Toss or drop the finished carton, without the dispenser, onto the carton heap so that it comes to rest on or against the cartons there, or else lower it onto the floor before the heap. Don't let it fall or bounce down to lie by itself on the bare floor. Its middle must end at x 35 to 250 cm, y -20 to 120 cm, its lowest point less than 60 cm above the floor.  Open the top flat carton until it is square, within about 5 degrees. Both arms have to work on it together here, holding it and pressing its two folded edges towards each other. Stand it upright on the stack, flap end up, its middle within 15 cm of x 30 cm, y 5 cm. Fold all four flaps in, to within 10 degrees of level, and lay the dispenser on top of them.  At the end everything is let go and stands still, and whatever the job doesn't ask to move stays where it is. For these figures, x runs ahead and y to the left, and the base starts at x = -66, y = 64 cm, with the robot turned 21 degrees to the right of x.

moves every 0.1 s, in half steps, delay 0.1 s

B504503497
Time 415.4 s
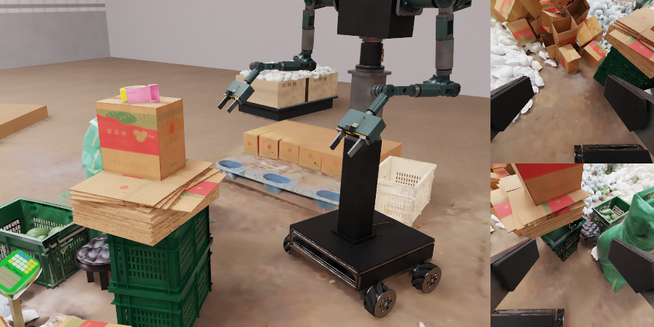C520 R475630803437567461447498584080e592585880 L586628629436567461446497584080e708585698 E500552

R498496503 L497494498 B509505495
R499496502 L498494496 B513508493
L499496497 B516510492
L498496499 B516510492
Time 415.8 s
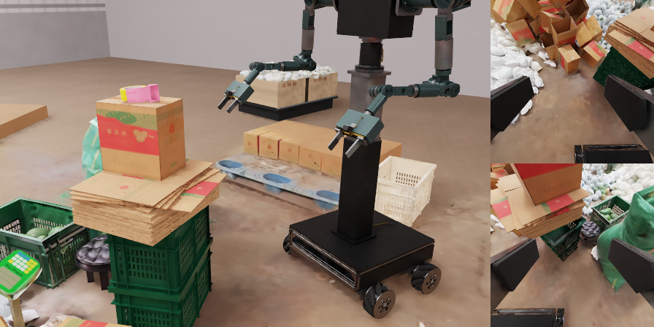C520 R474630803436567462447498585080e592585879 L583628628436567462447497584080e706585696 E500552

R497498501 L498496499 B516510492
R499498502 B516510492
B516511492
B516511492
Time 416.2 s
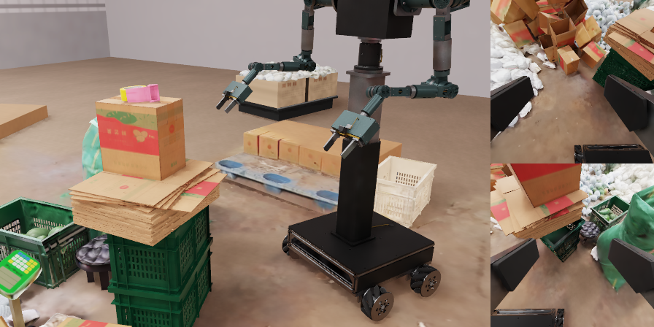C520 R472630802436567463449498586080e591585876 L579628625435567463448497585080e702585691 E500552

B517511492
B517511492
B517510492
B516510492
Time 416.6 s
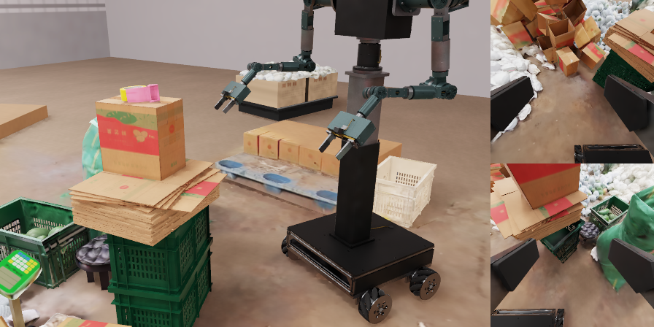C520 R470630800435567464450498587080e590585872 L574628622435567464449497586080e698585686 E500552

B516510491
B516511491
B516511492
B516511492
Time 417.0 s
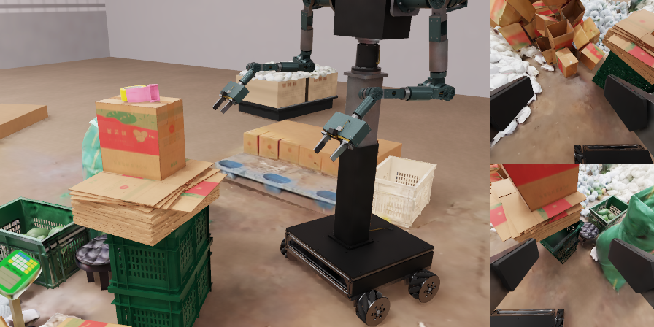C520 R468630799434567465451498587080e589585869 L569628619434567465450497587080e694585681 E500552

B517511492
B517511492
B517510492
B516510492
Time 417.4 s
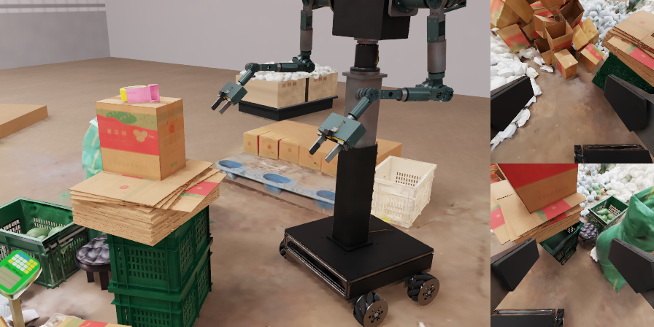C520 R466630797434567466453498588080e588585865 L564628616434567466452497588080e690585676 E500552

B516510491
B516511491
B516511492
B516511492
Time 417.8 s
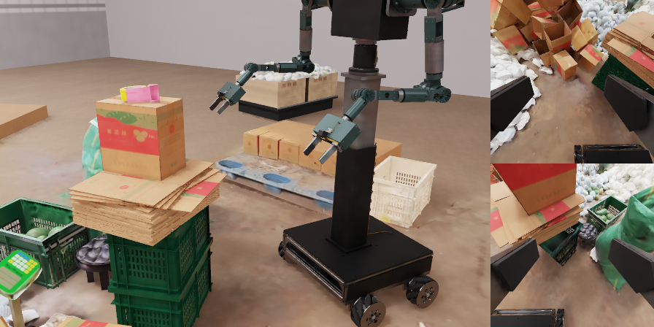C520 R463630796433567467454498589080e587585862 L559628613433567467453497588080e686585671 E500552

B516511492
B516511492
B516510492
B517510492
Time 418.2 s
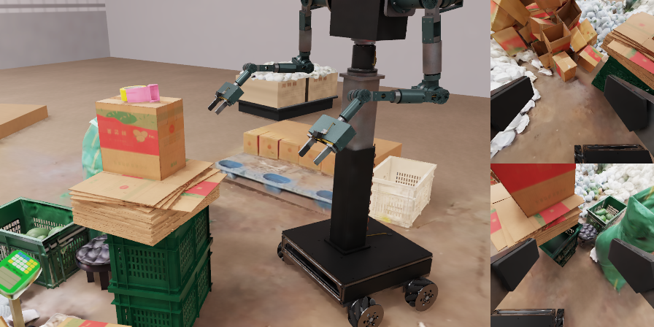C520 R461630794433567468455498590080e586585859 L554628610433567468455497589080e682585666 E500552

B517510492
B517511492
B516511491
B516511492
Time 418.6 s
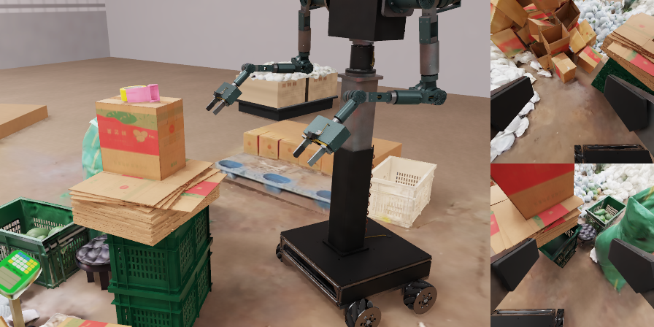C520 R459630793432567469457498590080e584585855 L548628607432567469456497590080e678585661 E500552

B516511492
B516511492
B516511492
B516511491
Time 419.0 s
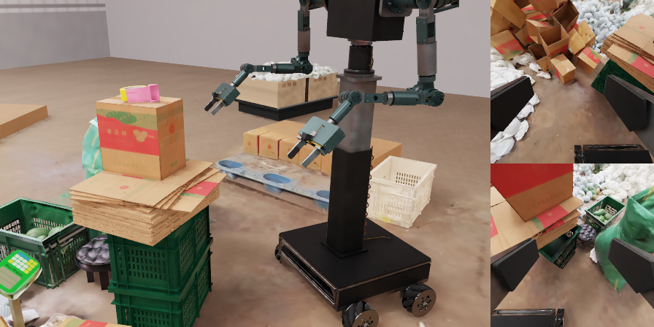C520 R457630792432567470458498591080e583585852 L543628605432567470457497590080e673585657 E500552

B516510491
B517510492
B517510492
B517511492
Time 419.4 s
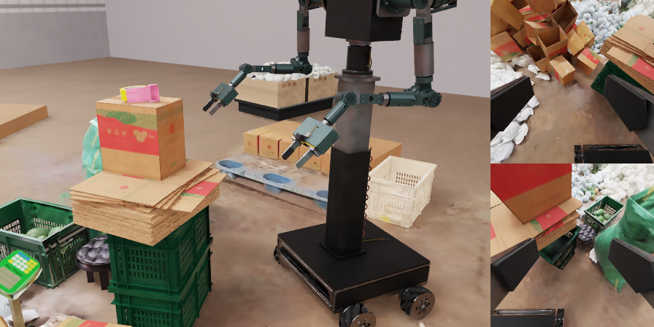C520 R455630791431567471460498592080e582585849 L538628602431567471459497591080e669585652 E500552

B516511492
B516511492
B516511492
B516511492
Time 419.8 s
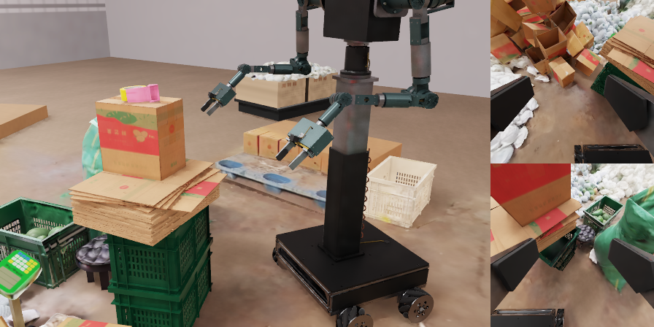C520 R452630789431567472461498592080e580585846 L533628599431567472460497592080e664585647 E500552

B516511492
B516511492
B516510491
B516510491
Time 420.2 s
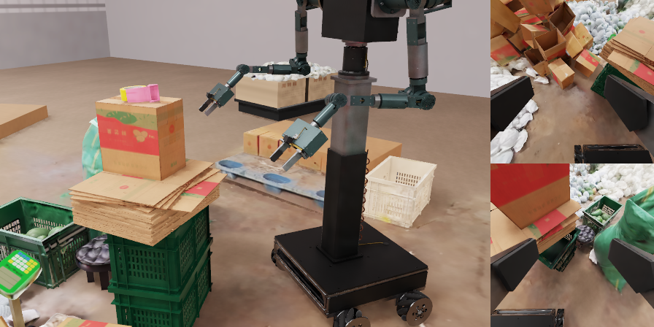C520 R450630788431567473463498593080e579585842 L527628597430567473462497592080e660585643 E500552

B516510492
B516511492
B516511492
B516511492
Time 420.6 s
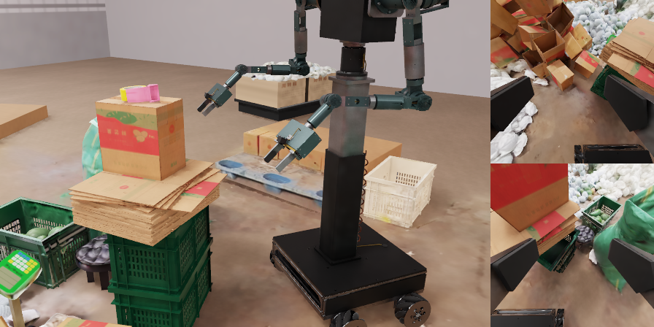C520 R448630787430567474464498593080e578585839 L522628595430567475463497593080e655585638 E500552

B516511492
B516511492
B516511492
B517511491
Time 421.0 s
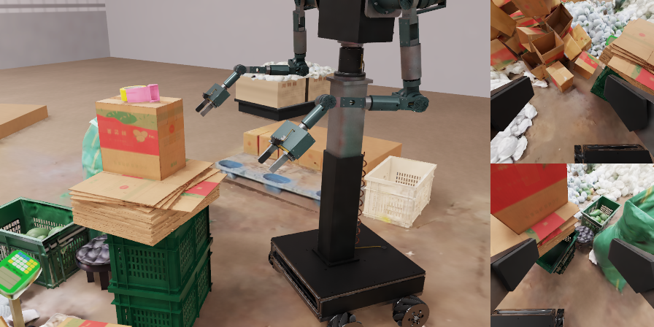C520 R445630786430567475466498594080e576585836 L517628592430567476465497594080e650585634 E500552

B517511491
B517510492
B516510492
B516510492
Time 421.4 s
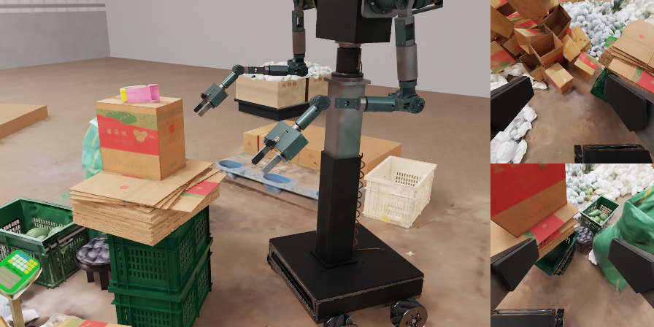C520 R443630785429567477467498594080e575585833 L511628590429567477466497594080e646585630 E500552

B516511492
B516511492
B516511492
B516511492
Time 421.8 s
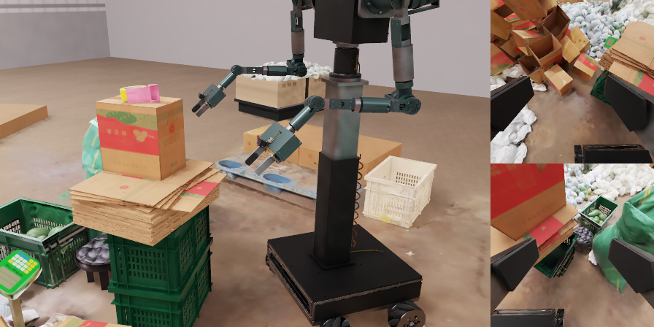C520 R441630784429567478469498595080e573585830 L506628588429567478468497595080e641585625 E500552

B516511492
B516511492
B516511491
B516511491
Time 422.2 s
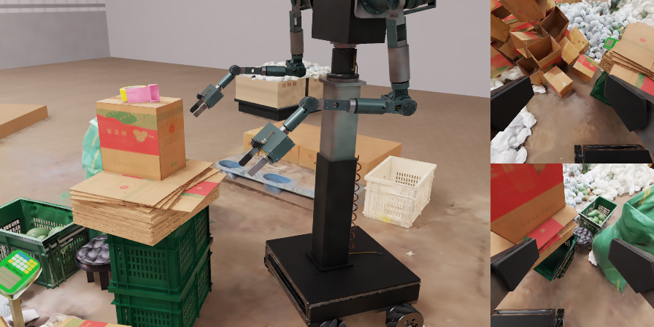C520 R438630783429567479470498595080e571585827 L500628586428567479469497595080e636585621 E500552

B516511492
B516511492
B516511492
B516510492
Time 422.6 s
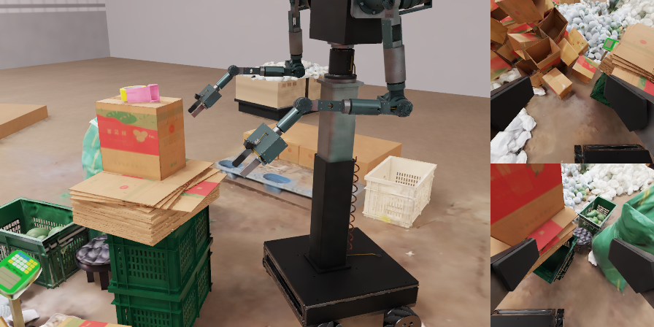C520 R436630782428567480472498596080e570585824 L495628584428567480471497596080e631585617 E500552

B516510492
B516510492
B516511492
B516511492
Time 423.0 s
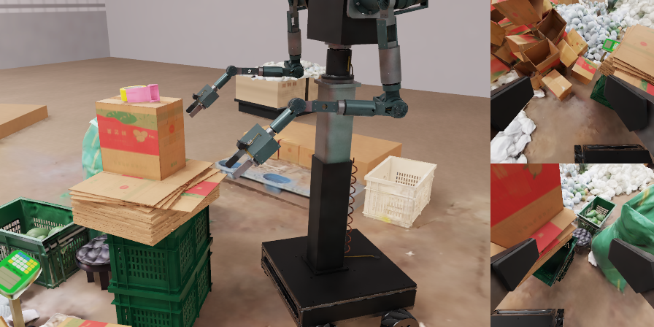C520 R433630781428567481473498596080e568585821 L489628583428567481472497596080e626585613 E500552

B516511492
B516511491
B516511491
B516511491
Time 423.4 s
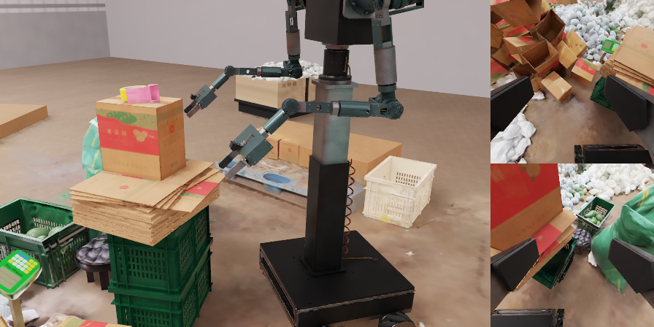C520 R431630780428567482475498597080e566585818 L483628581428567483474497596080e621585609 E500552

B516511492
B516511492
B516511492
B516511492
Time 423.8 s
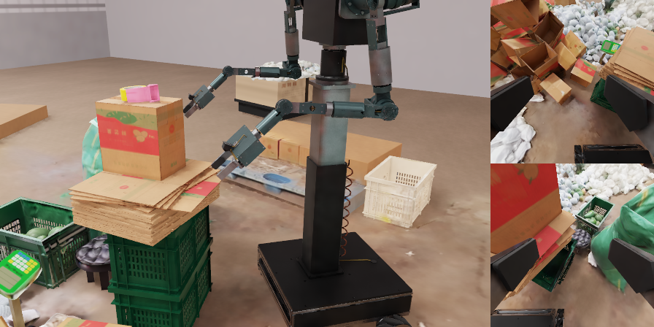C520 R429630779427567484476498597080e564585815 L478628579427567484476497597080e615585605 E500552

B516511492
B516511492
B516511492
B516510492
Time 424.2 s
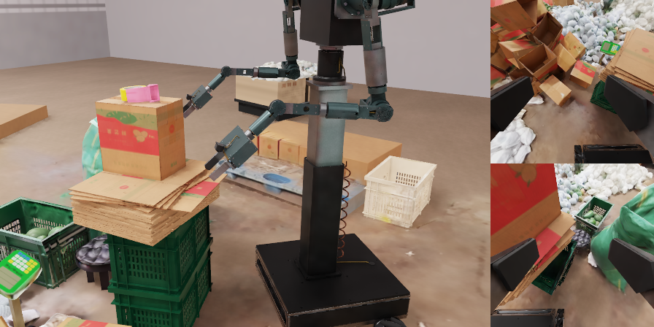C520 R426630778427567485478498598080e562585812 L472628578427567485477497597080e610585602 E500552

B516510492
B516510492
B516511491
B516511492
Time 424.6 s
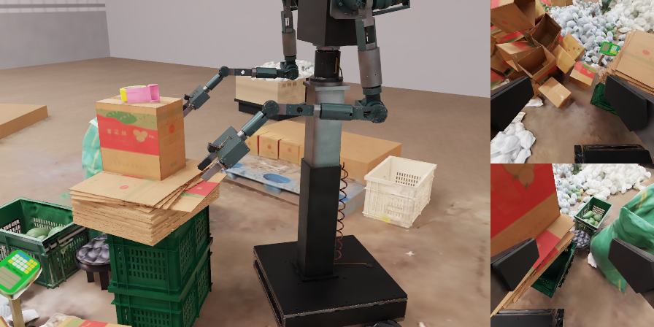C520 R424630778427567486479498598080e560585809 L467628576427567486479497598080e605585598 E500552

B516511492
B516511491
B516511491
B516511492
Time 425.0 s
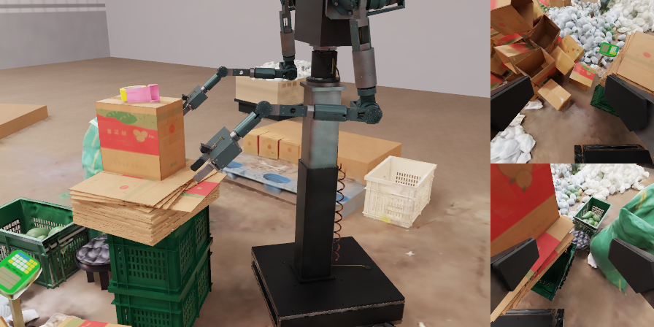C520 R421630777427567487481498598080e558585806 L461628575427567487480497598080e600585595 E500552

B516511492
B516511492
B516511492
B516511492
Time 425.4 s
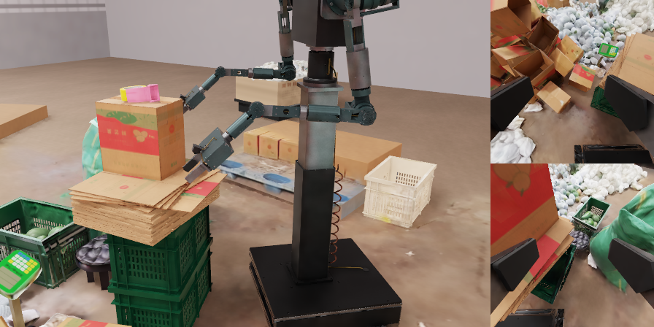C520 R419630776426567488483498598080e556585803 L455628573426567488482497598080e594585591 E500552

B516511492
B516511491
B516511492
B516511492
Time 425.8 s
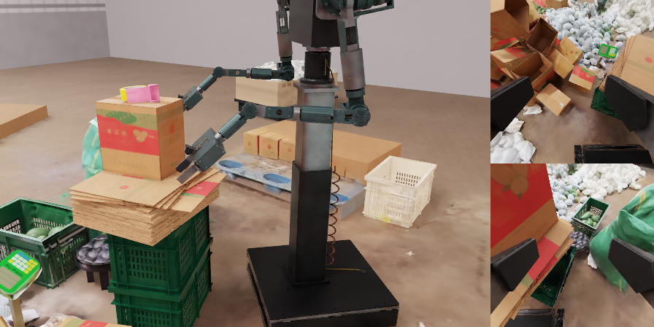C520 R416630776426567489484498599080e554585800 L449628572426567489483497599080e589585588 E500552

B516511492
B516511492
B516511492
B516511491
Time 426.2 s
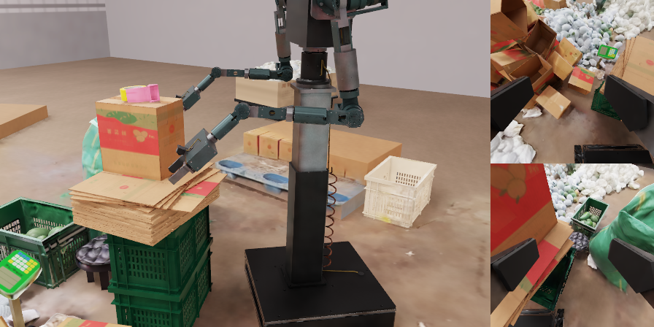C520 R413630775426567490486498599080e552585797 L444628571426567491485497599080e583585584 E500552

B516510491
B516510492
B515511492
B515511492
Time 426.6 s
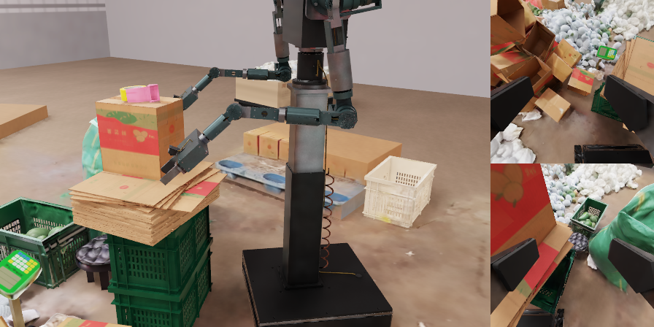C520 R411630775426567492487498599080e550585795 L438628570426567492486497599080e577585581 E500552

B515511492
B516511492
B516511492
B516511492
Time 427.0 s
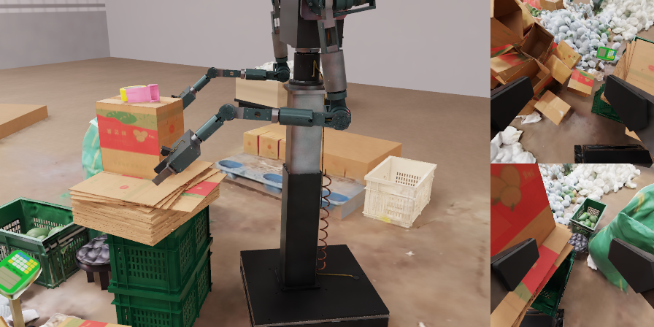C520 R408630774426567493489498599080e548585792 L432628569426567493488497599080e572585578 E500552

B516511491
B516511491
B516511492
B516511492
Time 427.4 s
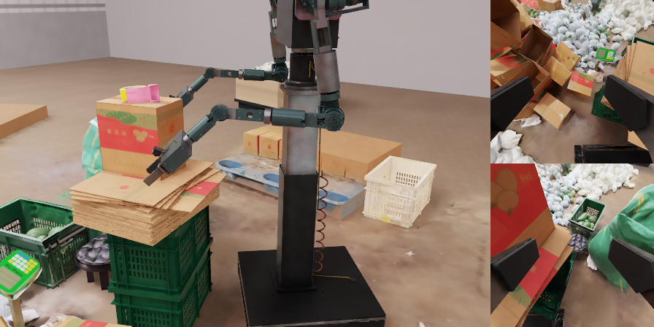C520 R406630774426567494491498600080e545585789 L426628569426567494490497599080e566585575 E500552

B516511492
B516511492
B516511492
B516511492
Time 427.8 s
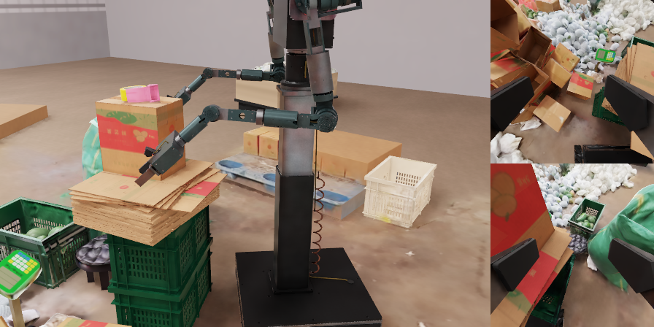C520 R403630773426567495492498600080e543585787 L420628568426567495491497600080e560585572 E500552

B515511492
B515511492
B515511491
B516511491
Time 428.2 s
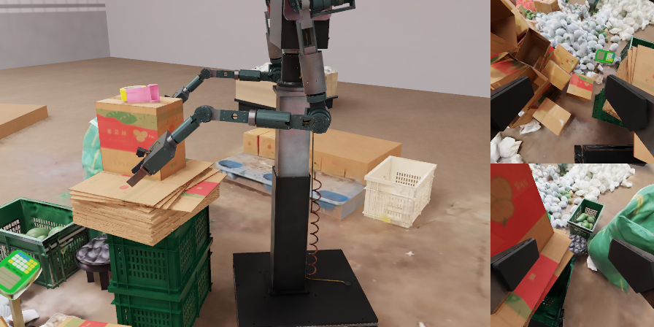C520 R401630773426567496494498600080e540585784 L415628567426567497493497600080e555585569 E500552

B516511492
B516511492
B516511492
B516511492
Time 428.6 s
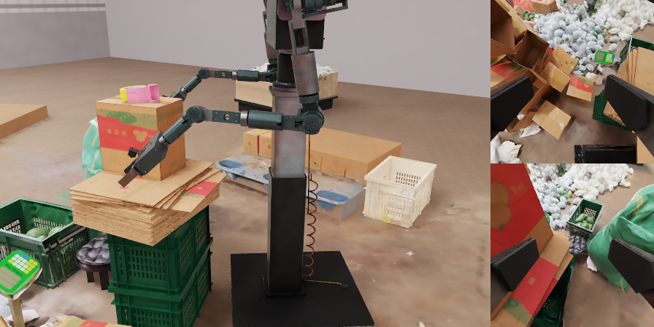C520 R398630773426567498495498600080e538585781 L409628567425567498494497600080e549585566 E500552

B516510492
B516510492
B516511492
B516511492
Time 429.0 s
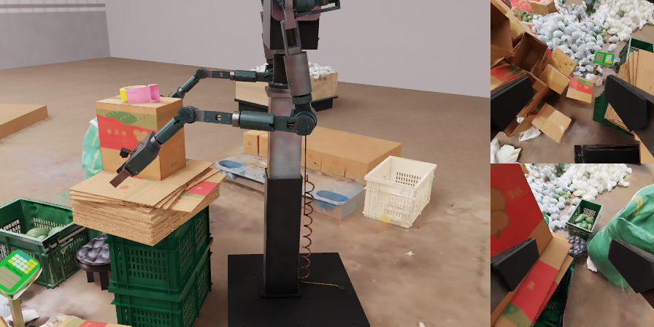C520 R396630772426567499497498600080e536585779 L403628566425567499496497600080e543585564 E500552

B516511491
B516511492
B515511492
B515511492
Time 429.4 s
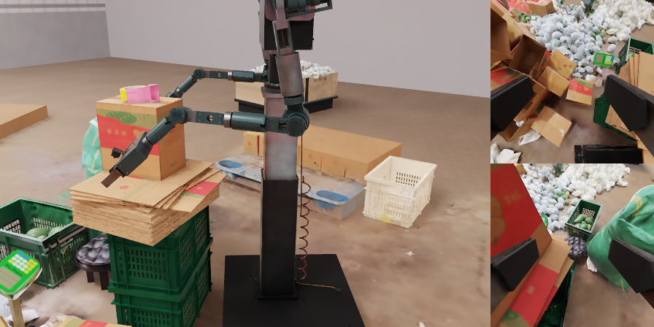C520 R393630772426567500498498600080e533585776 L397628566425567500497497600080e537585561 E500552

B515511492
B516511492
B516511492
B516511491
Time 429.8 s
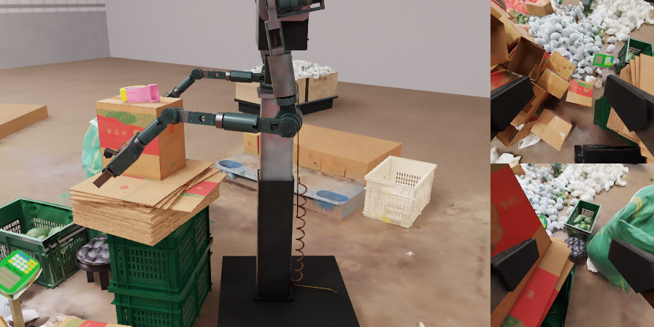C520 R391630772426567501500498600080e531585774 L391628565425567501499497600080e531585559 E500552

B516510491
B516510491
B512508494
B507505497
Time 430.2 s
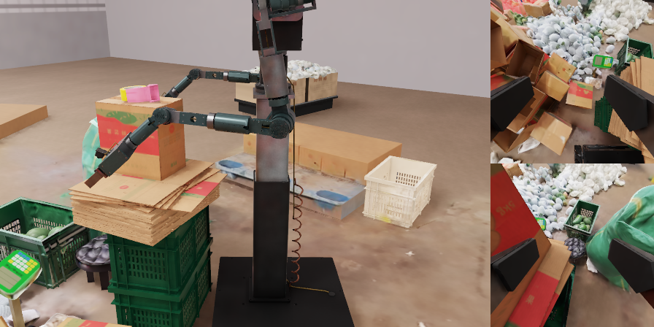C520 R388630772426567502502498600080e528585772 L385628565425567503501497600080e525585556 E500552

hold
hold
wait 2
R512514496504488492500
R526526492510476484500
